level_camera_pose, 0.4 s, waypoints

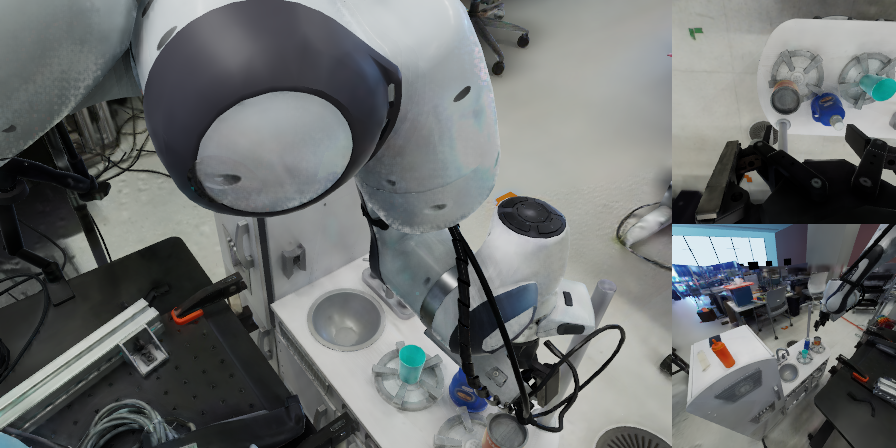R 245 712 442, 13 99 7, -61 3 79, 88. Camera 924, 0 67 74, 100 0 0
R561678361513599507439503579088

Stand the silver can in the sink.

R568705357517598511444500583088
